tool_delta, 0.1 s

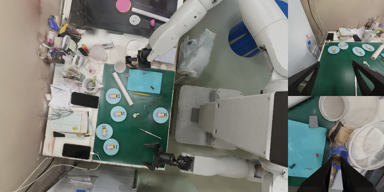R -9 1159 272, -16 99 5, -8 -7 99, 23. L 4 1062 -247, -94 32 12, 13 -1 99, 89. Camera 1214, 0 100 6, 100 0 0

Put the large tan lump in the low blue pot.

R499508501500500498493
